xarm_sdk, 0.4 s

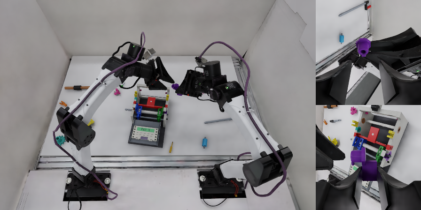R 311 -118 285, 60 55 -59, 19 -81 -56, 23. L 326 -61 314, 19 -81 -56, 3 -56 83, 49. Camera -170 -14 946, 53 -1 -85, -1 -100 0
right.set_servo_cartesian([311.0, -117.5, 285.0, -136.5, -36.1, -15.7])
right.set_gripper_position(210)
left.set_servo_cartesian([325.6, -61.2, 314.0, 123.9, -4.8, 10.0])
left.set_gripper_position(447)

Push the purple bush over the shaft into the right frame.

right.set_servo_cartesian([310.8, -117.6, 285.2, -136.6, -36.1, -15.7])
right.set_gripper_position(0)
left.set_servo_cartesian([335.2, -84.0, 294.6, 123.5, -4.2, 10.5])
left.set_gripper_position(448)
